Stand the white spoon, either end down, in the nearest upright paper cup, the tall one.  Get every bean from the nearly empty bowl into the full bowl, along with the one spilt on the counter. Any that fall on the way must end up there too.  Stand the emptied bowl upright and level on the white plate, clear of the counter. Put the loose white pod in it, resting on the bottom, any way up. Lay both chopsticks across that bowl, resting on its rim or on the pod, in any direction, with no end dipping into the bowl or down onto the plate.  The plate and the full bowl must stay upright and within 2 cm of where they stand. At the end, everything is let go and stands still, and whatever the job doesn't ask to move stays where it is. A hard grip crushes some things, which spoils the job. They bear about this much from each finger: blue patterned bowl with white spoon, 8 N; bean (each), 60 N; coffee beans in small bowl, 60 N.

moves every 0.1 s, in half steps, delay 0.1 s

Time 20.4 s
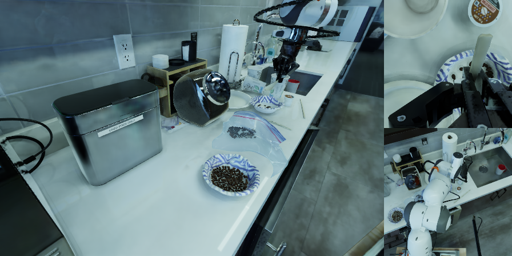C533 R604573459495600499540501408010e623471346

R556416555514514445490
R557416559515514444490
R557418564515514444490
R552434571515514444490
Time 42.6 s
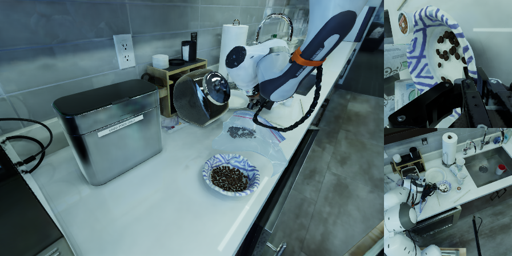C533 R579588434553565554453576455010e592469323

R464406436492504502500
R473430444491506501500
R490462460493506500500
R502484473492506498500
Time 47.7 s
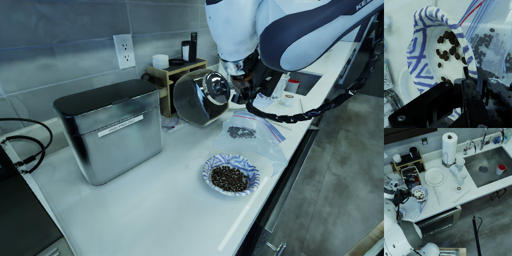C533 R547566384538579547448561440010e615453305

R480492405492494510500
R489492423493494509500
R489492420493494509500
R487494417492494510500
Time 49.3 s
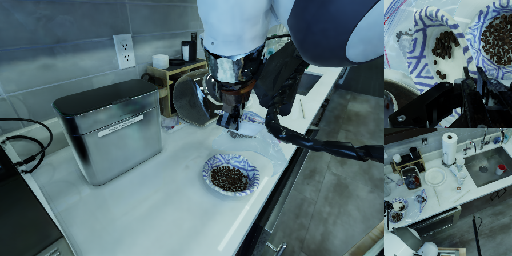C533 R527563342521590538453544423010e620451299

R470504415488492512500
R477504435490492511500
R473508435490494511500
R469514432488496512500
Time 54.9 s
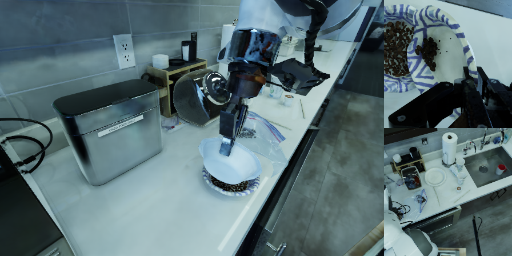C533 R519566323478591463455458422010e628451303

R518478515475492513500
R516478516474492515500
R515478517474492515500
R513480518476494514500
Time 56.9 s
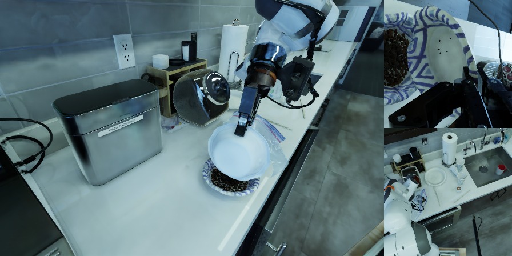C533 R528563333462562432469422446010e621453309

R492494507498496504500
R494498506
hold
hold
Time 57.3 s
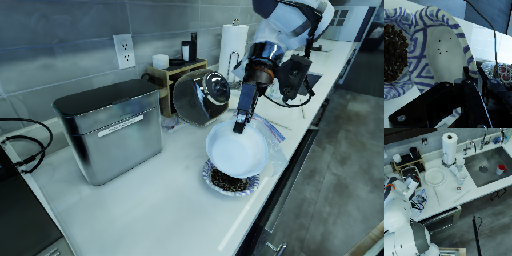C533 R527562334462561430471421446010e620453309

hold
hold
hold
hold
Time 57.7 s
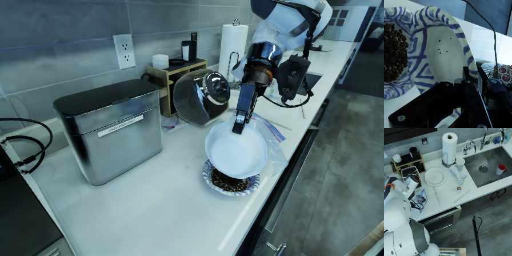C533 R526562334462561430471421446010e620453309

hold
R501486497505500497500
R500472496510500494500
R501442495523500488500
R505416497537500480500
R525412518546496479500
R542416538548494483500
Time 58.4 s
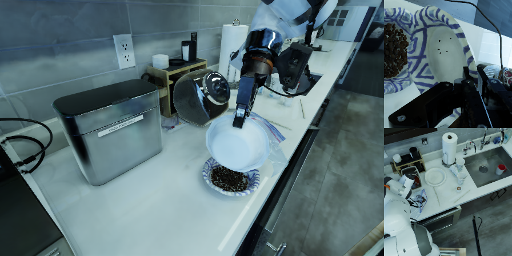C533 R526556334468569435468428438010e625452308

R541442541539496488500
R552472555534496491500
R558496565533492492500
R564506576532490490500
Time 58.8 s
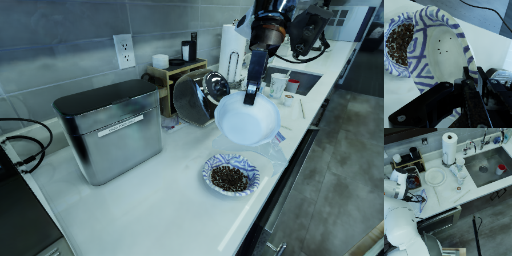C533 R532547339476581447468442425010e636450305

R549506559526492493500
R548502560526488493500
R553500564529484494500
R560498573532482495500
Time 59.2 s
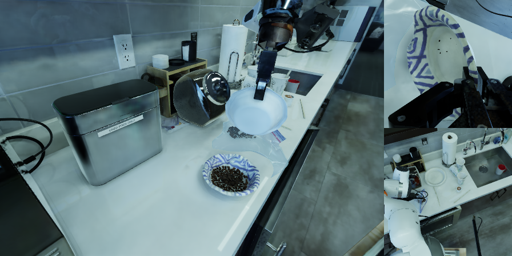C533 R540548349482588456470452417010e639450304

R549496559526486496500
R550494561526484496500
R554494563527482495500
R560494573532480495500
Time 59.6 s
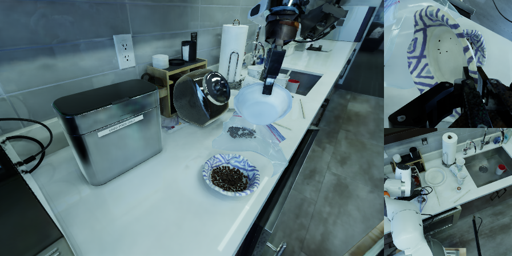C533 R548548358487593465474463411010e641450303

R547494558526484496500
R546494561527484498500
R549496566528482497500
R556498578533480497500
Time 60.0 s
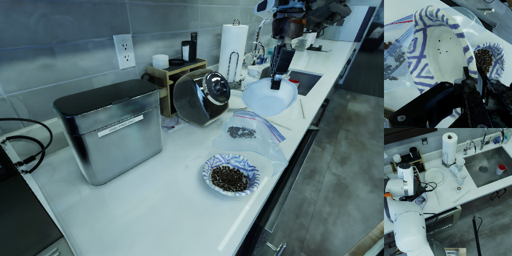C533 R557548367493596474480473406010e643451303

R543498560527484498500
R539502565528484500500
R538508571531482500500
R541514580532480499500
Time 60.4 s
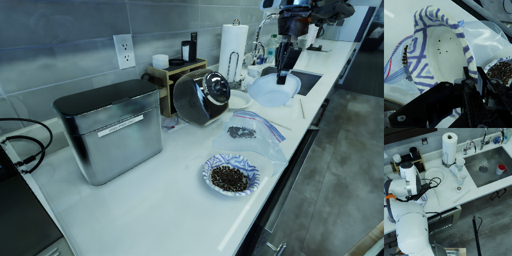C533 R564548377498599485486485402010e644451302

R534514561526482501500
R529518564527482502500
R524524574530480503500
R525530585533478504500
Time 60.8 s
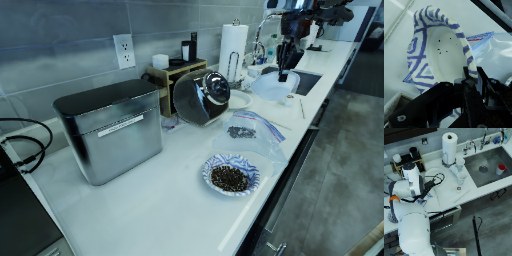C533 R569549387500600497493497400010e645451302

R520526568525482503500
R513532569525482503500
R507536578527480502500
R504542588532478502500
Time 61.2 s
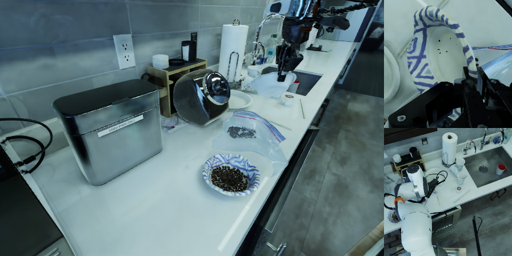C533 R573552398498600508501508400010e644451303

R503536571526482501500
R502538573526480501500
R499536580527478502500
R501540591530476503500
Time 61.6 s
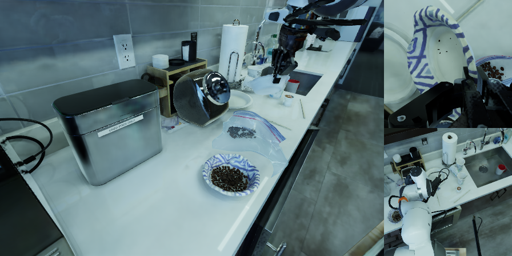C533 R574558409497598519508519402010e640451305

R501532572524482502500
R496534570524482502500
R485536577525482503500
R479538585527480502500
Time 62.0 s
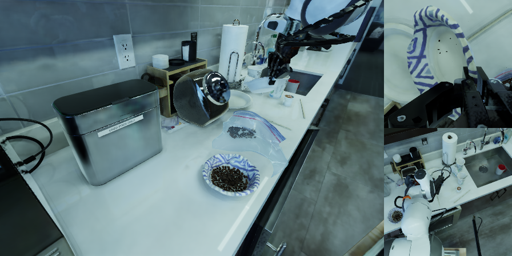C533 R575563420494596529515529406010e633451309

R482532567521484504500
R472534570520486502500
R460530578518486503500
R451530590521486504500
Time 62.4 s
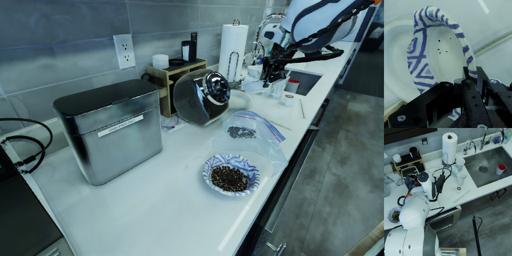C533 R574569430490593537521538410010e623454315

R458524577517488501500
R450528577516490500500
R441528577516490500500
R433528582517490501500
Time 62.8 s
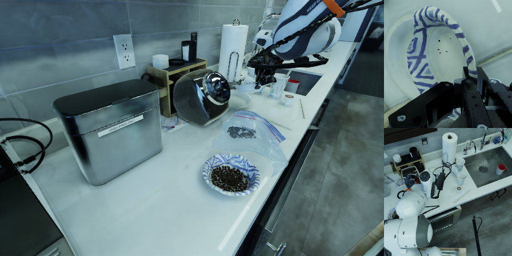C533 R568574439488591541524542413010e613458322

R443520569515492502500
R443526572514492503500
R443526572514492503500
R443524572514492503500
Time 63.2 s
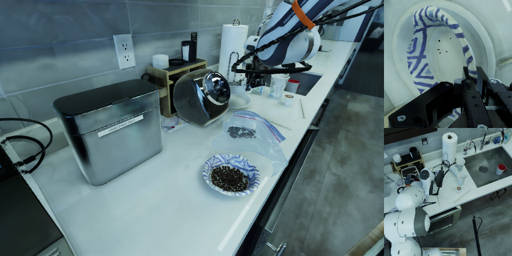C533 R562579446486589543526545415010e607463328

R455514557513494502500
R462518546513496502500
R466518537511496503500
R471512529511496503500
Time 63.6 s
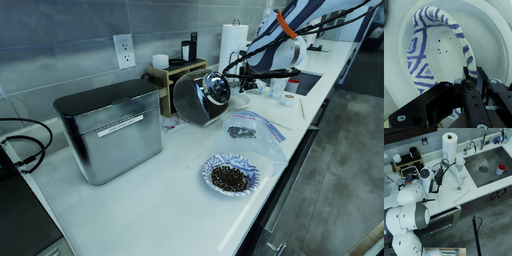C533 R558585452486588545527547416010e602469334

R477512523508496502500
R479510520508496502500
R480508517508496502500
R481504516509496504500
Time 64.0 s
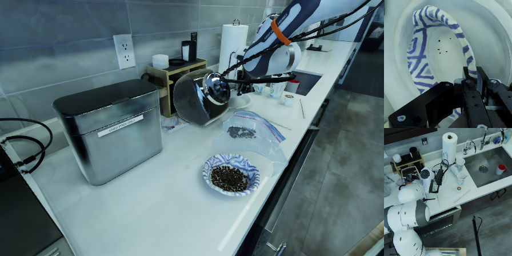C533 R557588454486588545527547416010e601471336

R481502516509496504500
R483502515509496504500
R484504512510496501500
R484504512508496502500
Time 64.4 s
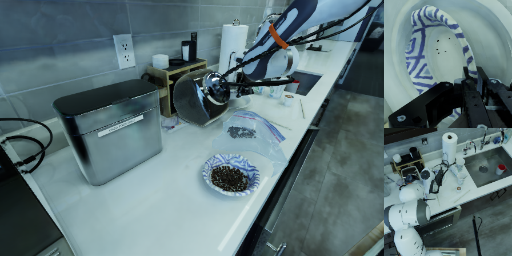C533 R556591454485588545526548416010e600473338

R483502510508496502500
R483498510508496502500
R485494509508496502500
R485492509507496500500
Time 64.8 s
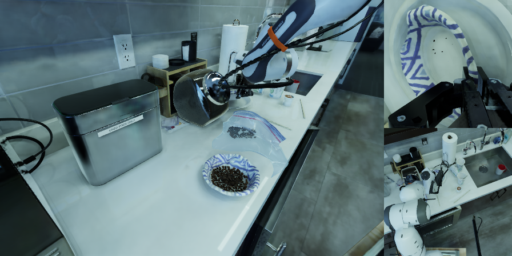C533 R556592454485588546526548416011e600474338

R485490509507496500500
R485490509507496500500
R486490508507496500500
R489492504505496501500
R492496502
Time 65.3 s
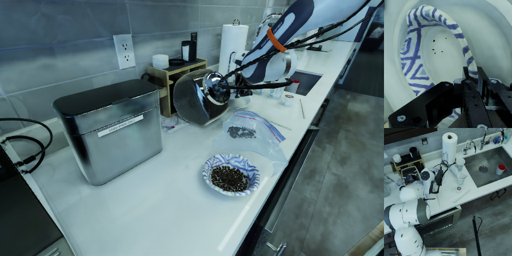C533 R555592456484587547528550418011e600474339

R496498500
hold
hold
hold
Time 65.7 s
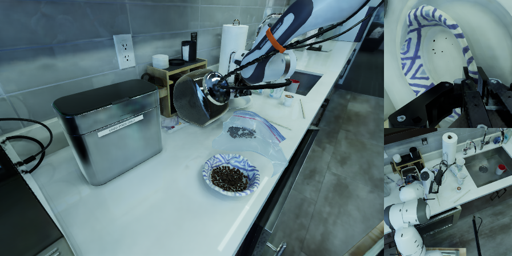C533 R554591456483586548528551419011e599474339

hold
R502498499500502500513
R502498499500502500513
R502498499500502500510
hold
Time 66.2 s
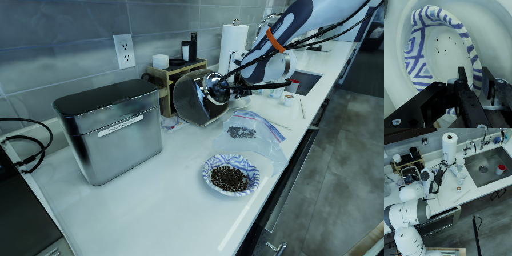C533 R554591456483586548528551419024e599474339

hold
hold
hold
hold
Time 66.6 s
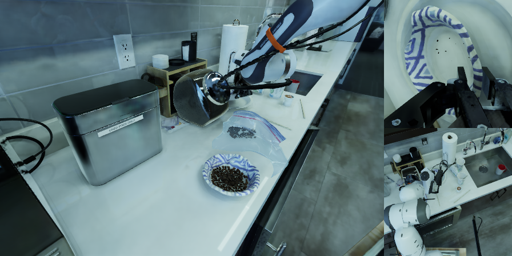C533 R554591456484586549528551419024e599474339

hold
hold
R503508493
R505514490
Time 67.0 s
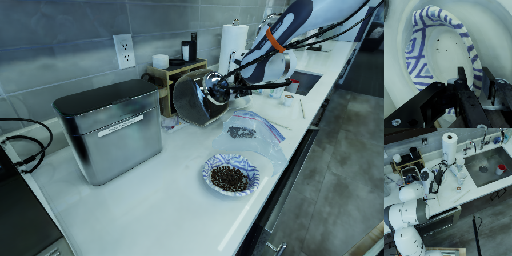C533 R554591456484586549528551419024e599474338

R507524484
R508530479497500499500
R508534474
R507534473
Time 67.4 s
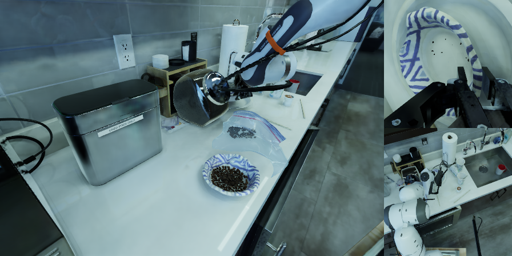C533 R555593455484586548528551418024e599475339

R506532475
R504530476
R506508475
R508488474
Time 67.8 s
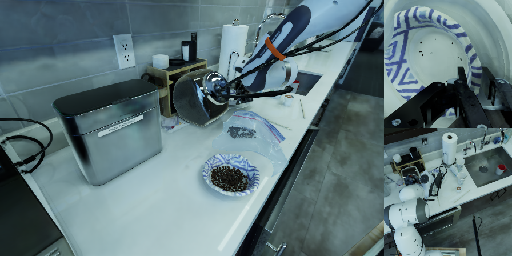C533 R556598452485587548528550418024e598475339

R511464468
R515444458
R537436457493508504540
R558436456487516505540
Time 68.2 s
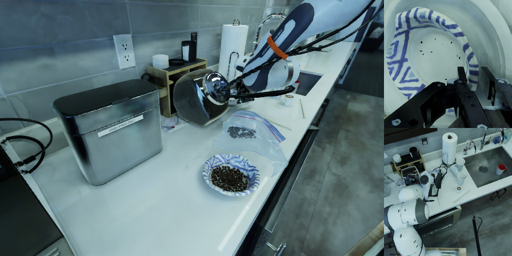C533 R557594451485586549527551418025e599473337

R581450460481526507540
R596460466476532510533
R578472467479526508524
R577476470478528511515
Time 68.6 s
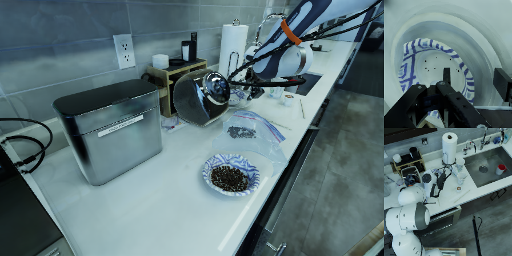C533 R567587449488588546514547413060e604467332

R580478470477532512505
R565482473478526511500
R574478476478528511500
R579476476478532513500
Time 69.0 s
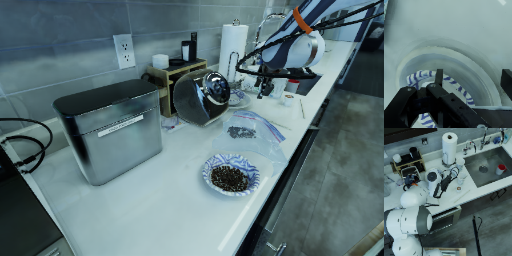C533 R578584449491591541498541409070e608464331

R565480477481526511500
R571476478479528512500
R577476477478530513500
R562478479481524511500
